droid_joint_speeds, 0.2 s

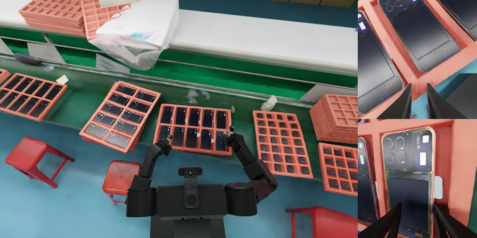R joints -24 37 31 -86 -66 -29 66, 463 -281 34, 28 29 -91, -15 -93 -34, 46. L joints 13 -15 -17 93 21 -22 -64, 443 114 41, 46 -38 -80, -65 -76 -2, 20. Camera -149 40 1312, 54 0 -84, -3 -100 -2

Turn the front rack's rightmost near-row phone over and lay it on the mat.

[0.13, 0.01, -0.21, 0.03, -0.29, 0.24, -0.08, 0.54, 0.00, 0.00, 0.00, 0.00, 0.01, -0.01, 0.00, 0.80]
